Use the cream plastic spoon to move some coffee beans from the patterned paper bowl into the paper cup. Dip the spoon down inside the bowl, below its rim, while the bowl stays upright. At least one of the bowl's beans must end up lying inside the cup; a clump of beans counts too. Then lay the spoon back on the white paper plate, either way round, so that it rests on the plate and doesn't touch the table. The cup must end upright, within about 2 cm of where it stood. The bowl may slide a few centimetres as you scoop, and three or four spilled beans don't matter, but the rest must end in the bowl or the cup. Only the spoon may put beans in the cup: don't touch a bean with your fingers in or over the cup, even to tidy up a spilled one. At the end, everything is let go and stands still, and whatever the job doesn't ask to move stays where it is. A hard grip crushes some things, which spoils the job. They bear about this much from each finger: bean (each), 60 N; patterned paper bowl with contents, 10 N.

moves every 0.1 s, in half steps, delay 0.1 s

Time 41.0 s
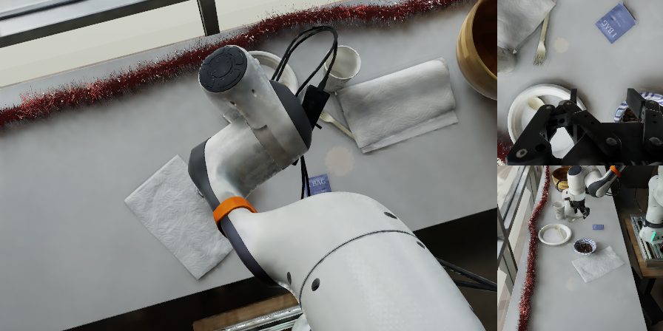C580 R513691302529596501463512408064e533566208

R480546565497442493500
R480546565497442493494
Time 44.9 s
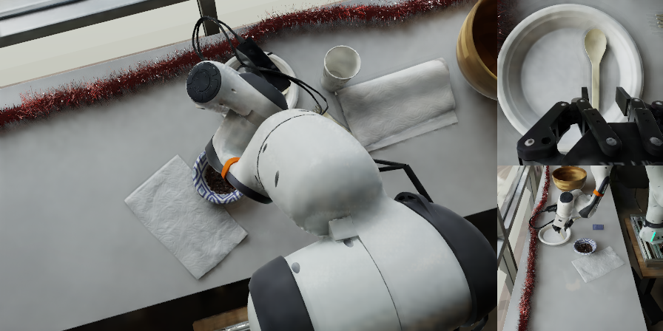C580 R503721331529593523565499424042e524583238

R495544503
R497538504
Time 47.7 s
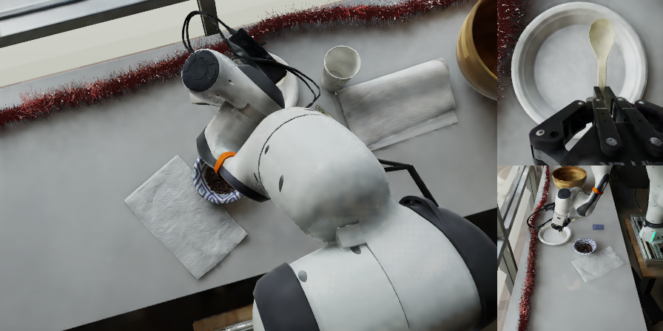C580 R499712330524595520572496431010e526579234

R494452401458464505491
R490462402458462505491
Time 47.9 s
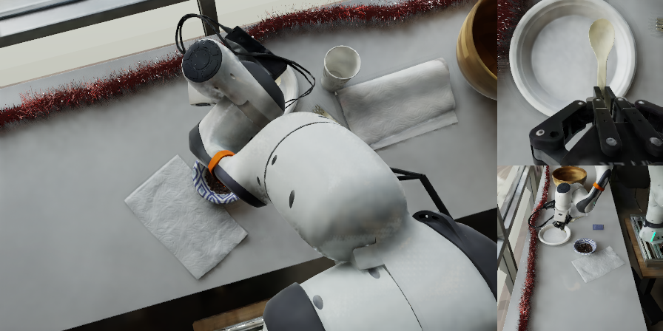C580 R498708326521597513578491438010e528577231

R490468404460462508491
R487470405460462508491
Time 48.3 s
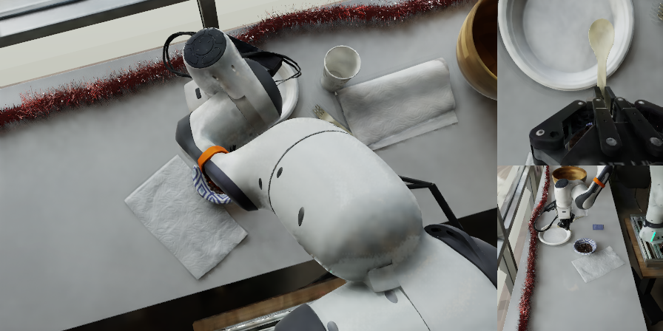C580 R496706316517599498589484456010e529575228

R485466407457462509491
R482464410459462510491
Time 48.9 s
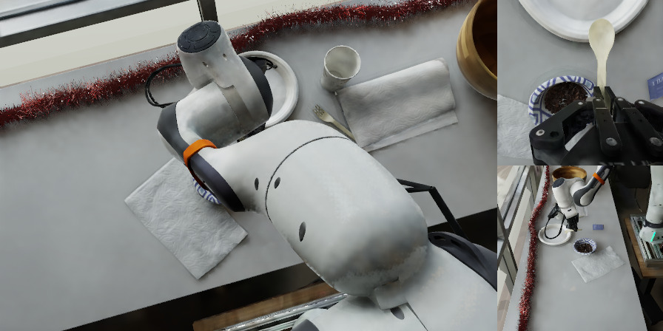C580 R493703300517596477597480488010e529574227

R474464421456462513491
R471468422456462513491
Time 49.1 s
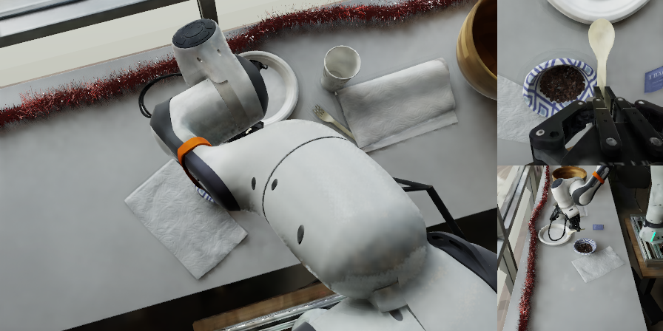C580 R492701295518594470598481499010e529574227

R469470422454462513491
R469472422454462513491
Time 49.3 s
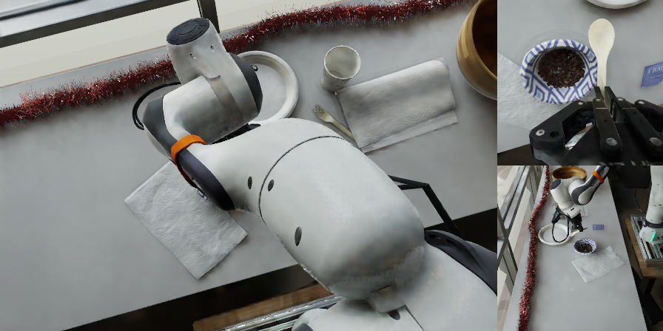C580 R490700291520591463598483510010e529575227

R473476441465474511491
R475478446467476511491
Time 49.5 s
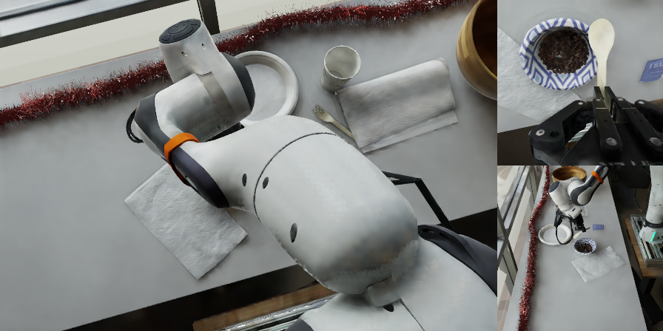C580 R489699287522588458597485520010e528575229

R479476446467478510491e512514523
R479474446467478510491e515514526
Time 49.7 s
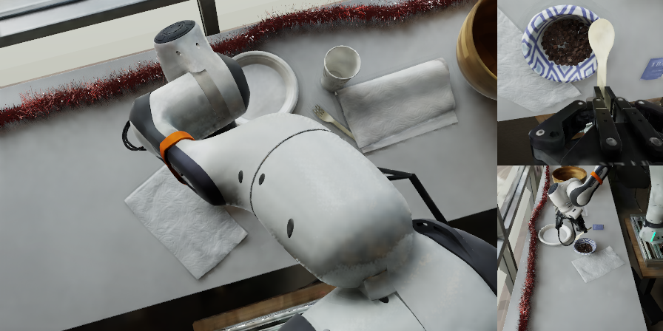C580 R488698284523586454596488526010e528576230

R482476457474484509491
R489478465478484508491
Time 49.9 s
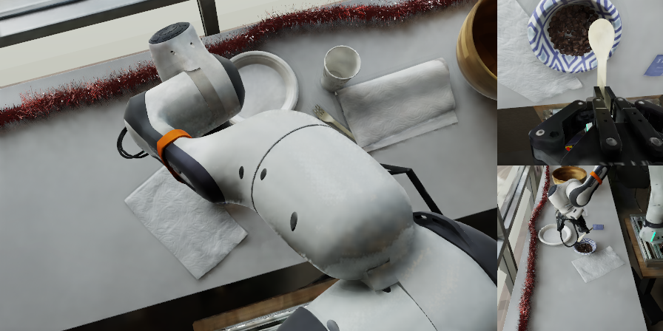C580 R486698281523584450595491530010e529577231

R494480470478484506491
R494478468479484504491e516512520
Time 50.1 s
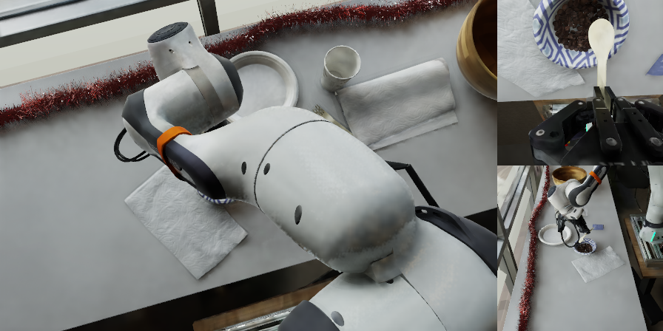C580 R486697280523582448594494533010e530578232

R493478466479484504491e520514523
R494478468481484504491
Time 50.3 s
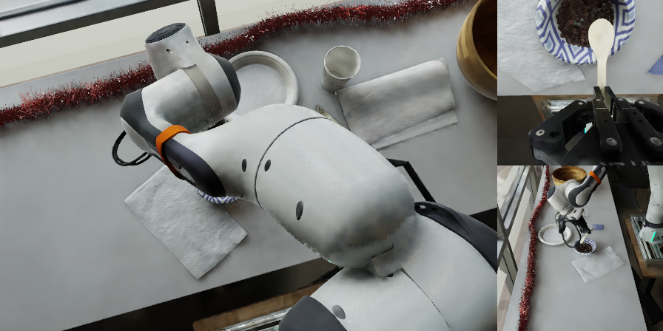C580 R485697278525581447593495536010e531578234

R496480471481486502491
R499482475485488501491
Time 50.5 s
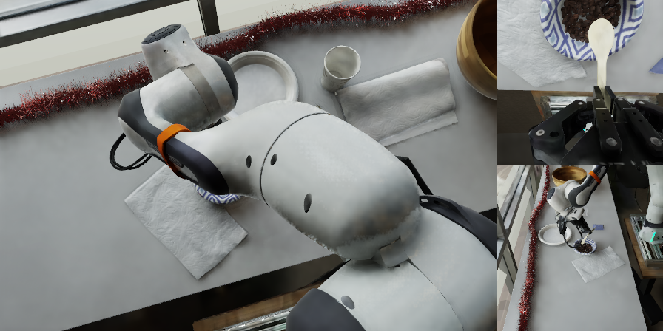C580 R485696277525580445592497538010e531579235

R500482480487490501491e512508513
R501482484489492502491e512506509
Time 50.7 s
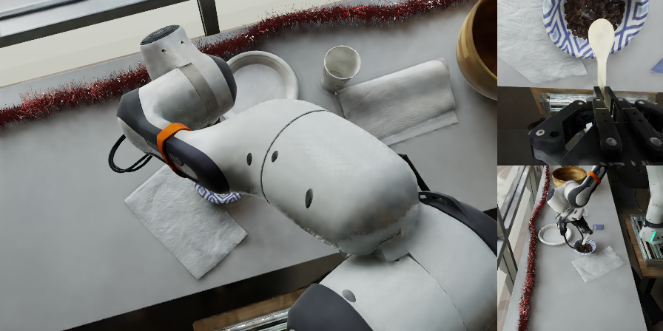C580 R484697276526579444592498540010e532580236

R503480486490494500491
R505482487492496500491
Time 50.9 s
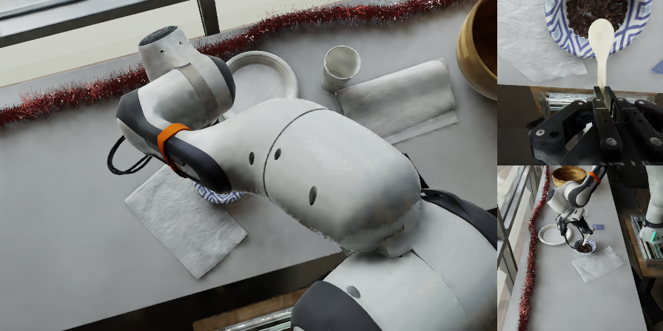C580 R484696276526579444592499540010e533580236

R503482486492496498491
R502486488494496499491
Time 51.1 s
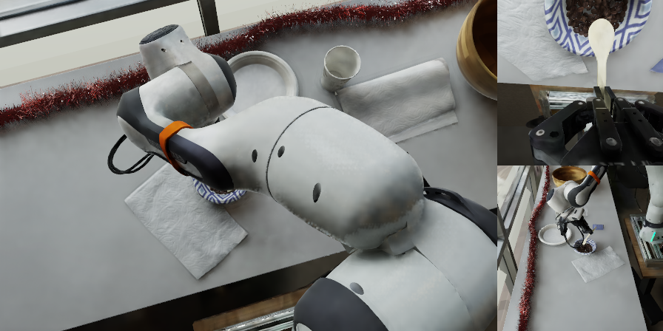C580 R485695275526578443591499541010e533580237

R500490492
R501496496
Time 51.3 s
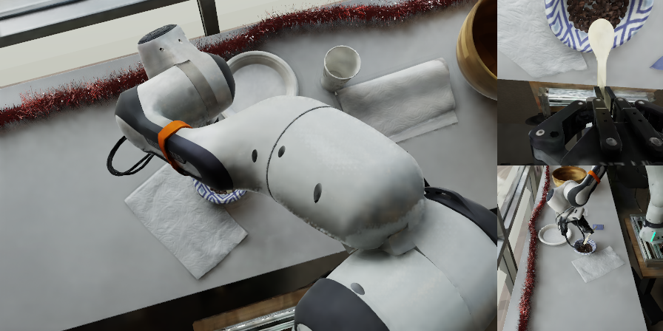C580 R484694275527577442591499542010e533580237

hold
hold
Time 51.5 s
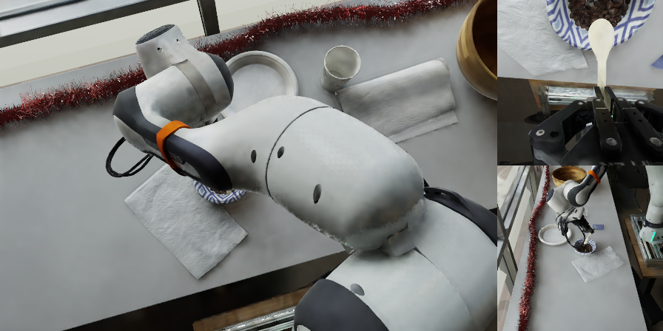C580 R484694274527577442591499542010e533580237

hold
hold
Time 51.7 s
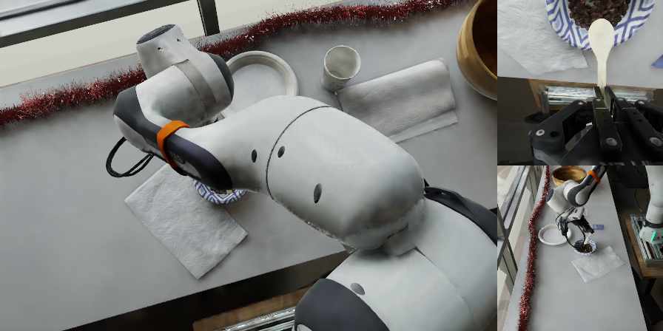C580 R485694274527576442591500542010e533580237

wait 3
R498514502
R497530504
R497544505
R494556507e524536542
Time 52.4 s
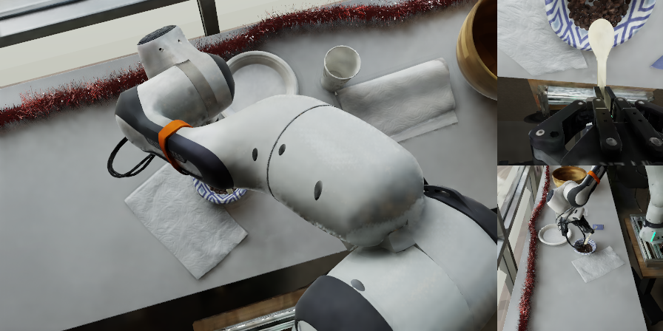C580 R485697274528576441590500543010e534582239

R490562510e531542549
R485564511504506503491
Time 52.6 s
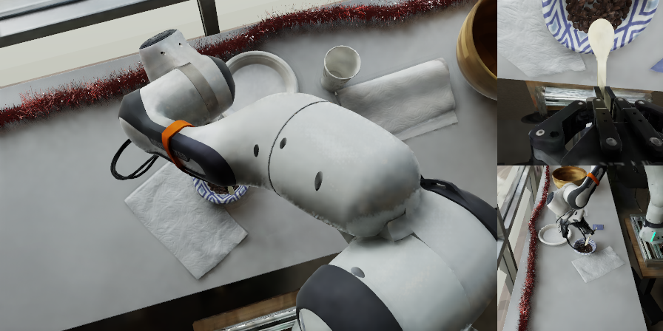C580 R486699274530576442589499545010e535584241

R483554513504508503491
R483542515504508501491
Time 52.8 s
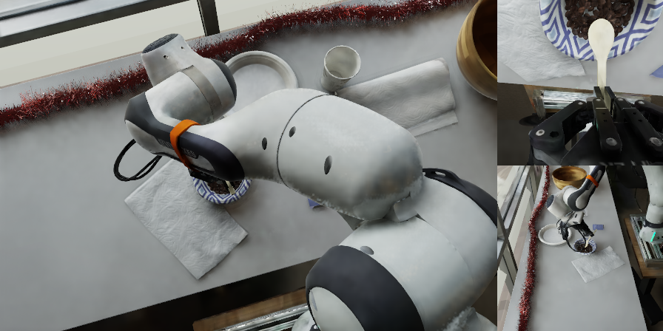C580 R486703275529575441590501544010e537586244

R481532514504506501491e527538536
R481526514506506499491e530536533
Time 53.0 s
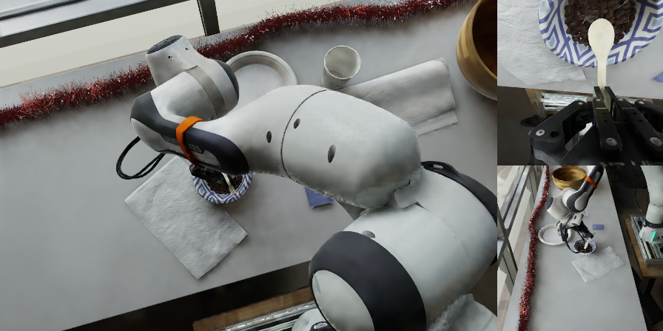C580 R485705276528575441590501544010e538588246

R481524512506506499491
R483524511504508501491
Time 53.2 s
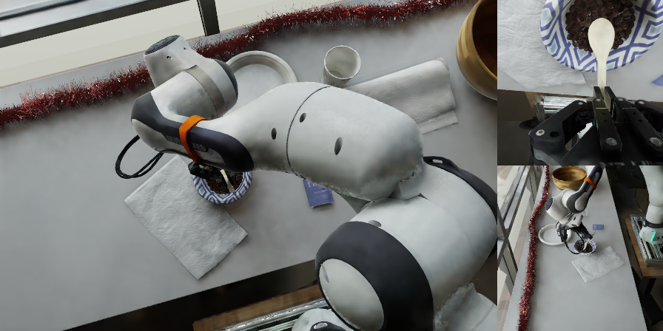C580 R485706277528576442590501544010e539590248

R485522511506506501491
R485520513508506502491e526528522
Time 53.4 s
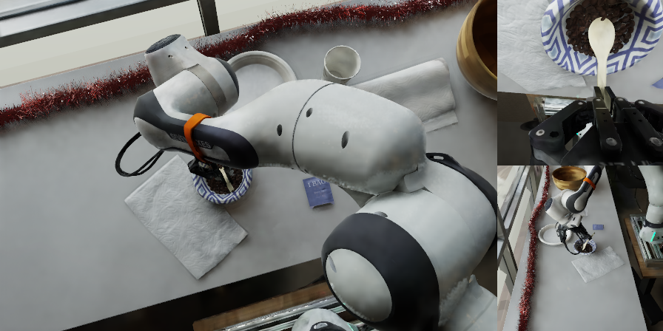C580 R484708278528577442590501544010e541592249

R483518515510506502491e529526518
R478518516512506502491
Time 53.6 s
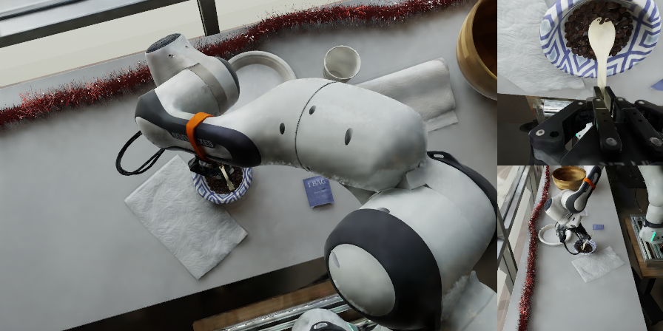C580 R484708279528578443589501545010e542593250

R478518516511508504491
R478518516513508505491
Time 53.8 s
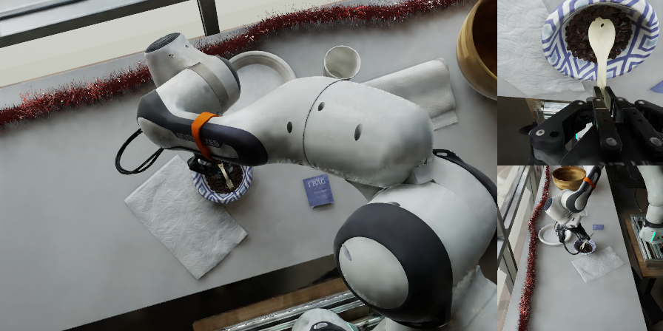C580 R484708280527579444590501544010e544594251

R479518514521506508491e533502499
R481518510527506510491e542490486
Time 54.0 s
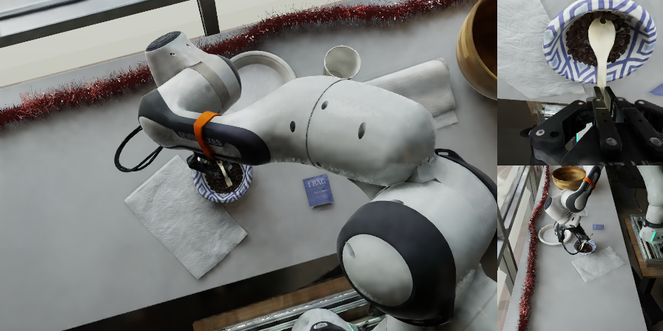C580 R483709282526581447590501544010e545594251

R488520498536506516491
R495522485543506519491
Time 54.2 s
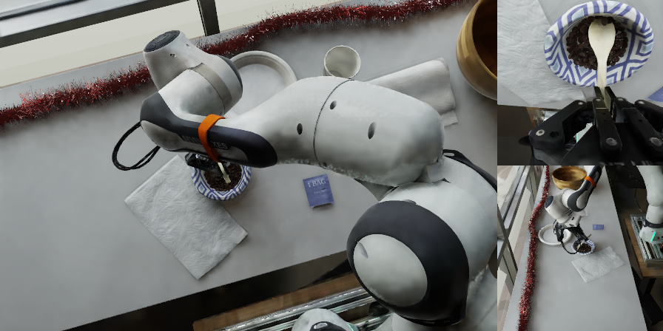C580 R481709284522585452590501544010e548594250

R503522474549506520491
R515520468554504517491e543414403
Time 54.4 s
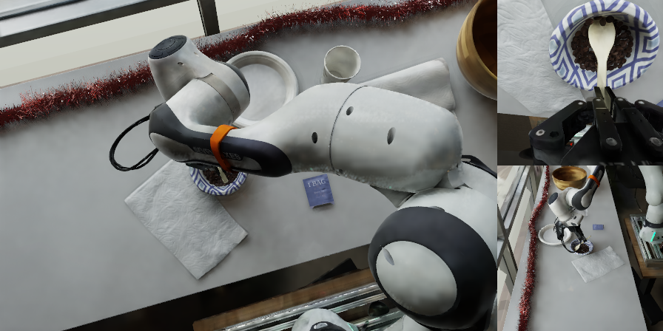C580 R479710285514591460590505543010e553591247

R523518466556504516491e530410394
R526520465556504514491
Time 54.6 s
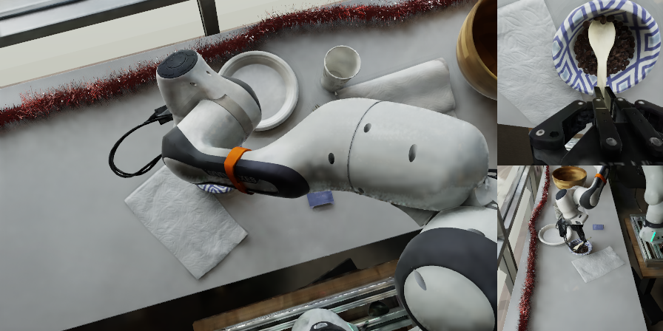C580 R479711284509596473590504543010e557587241

R524522464554506515491
R523524466554508515491
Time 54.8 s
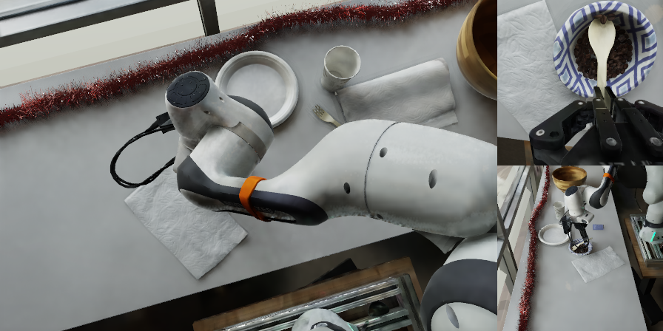C580 R479711283503599485590504544010e560582235

R516514462550518513491
R509504457547528510491
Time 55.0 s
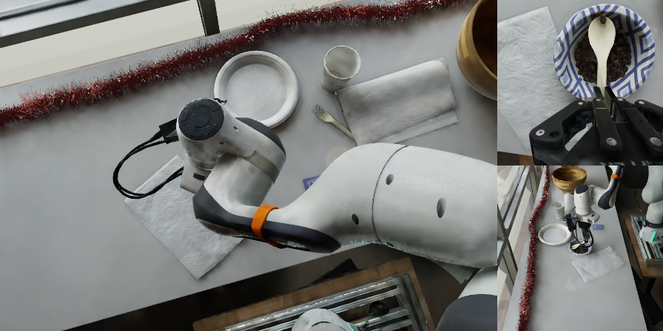C580 R479712283497600498590504543010e559577229

R505496456542534507491
R505494458538536504491
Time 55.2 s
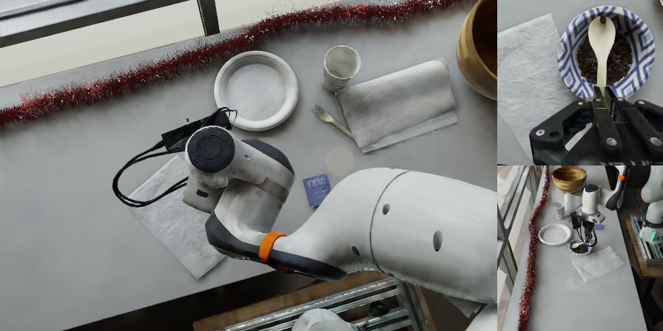C580 R478710280493599508593504537010e556573222

R511504468527528499491
R515516477515520497491
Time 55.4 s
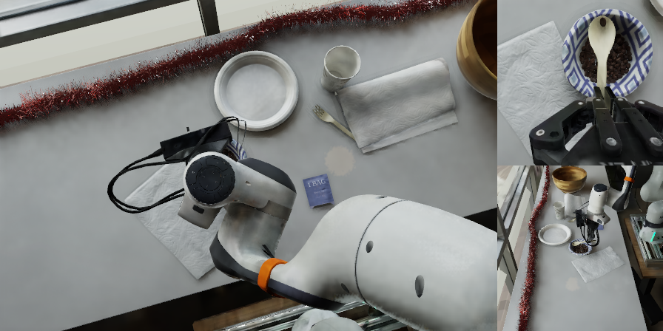C580 R477708278493598517595501531010e551569216

R515520485506514499491
R510514490504510503491
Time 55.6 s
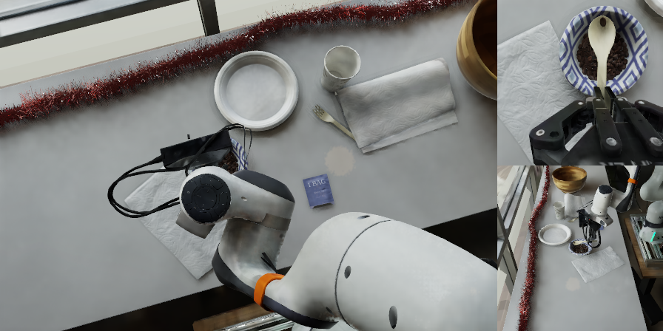C580 R478709277496598519596498529010e548568213

R504512491503508505491
R502510488501508506491
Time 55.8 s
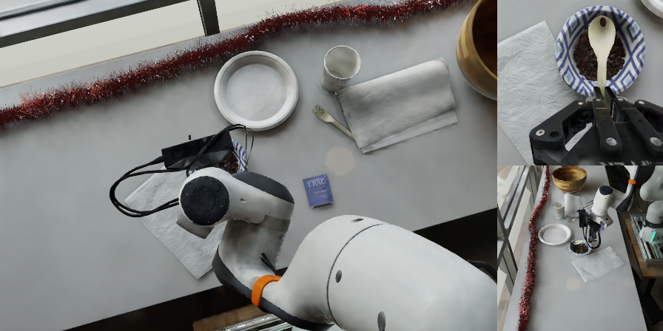C580 R479709278496598520596498528010e546567212

R501510488501506504491
R500506492
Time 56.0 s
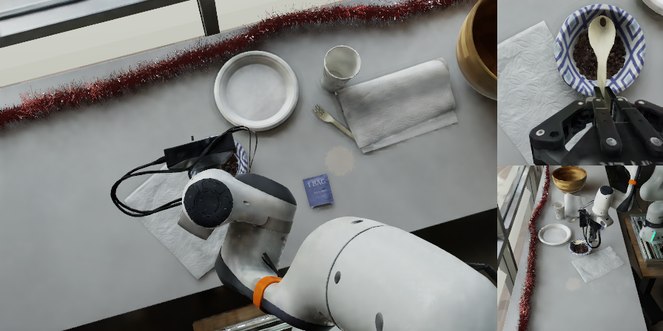C580 R479710276495598520597500526010e546567212

R499502496
hold
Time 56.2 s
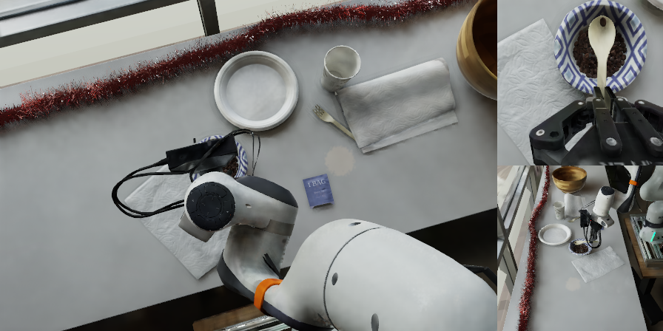C580 R479710276495598520597500525010e545567211

hold
hold
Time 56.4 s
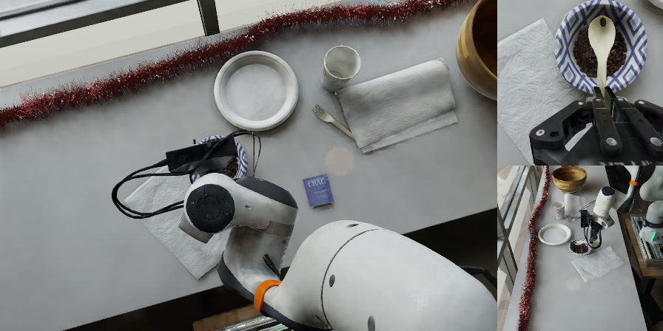C580 R479710276495598521597500525010e545567211

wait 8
R509486516502514500491
R518472530502526500491
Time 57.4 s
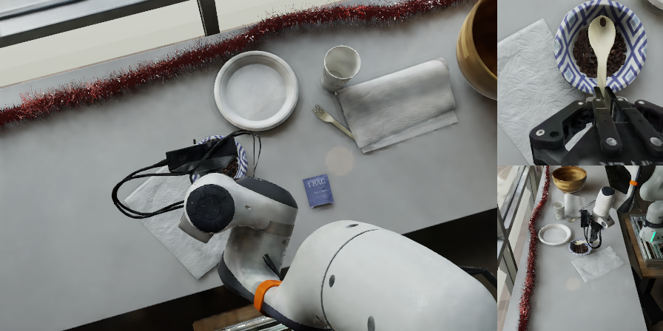C580 R479710276495598521597500524010e545567211

R531460547504540499491
R539452555502548498491
